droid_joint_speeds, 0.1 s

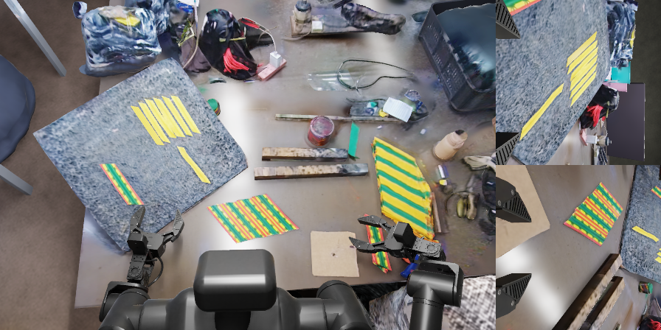R joints 42 -30 -47 -115 -15 9 82, 280 -397 103, 43 66 -62, 85 -53 1, 67. L joints 48 13 11 -143 15 16 -3, 373 242 138, 95 -12 -28, -13 -99 0, 108. Camera -18 -29 1301, 41 -1 -91, -3 -100 0

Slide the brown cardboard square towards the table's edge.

[-0.23, -0.35, 0.26, 0.88, -0.05, -0.87, 0.55, 0.39, 0.00, 0.00, 0.00, 0.00, 0.00, 0.00, 0.00, 0.00]
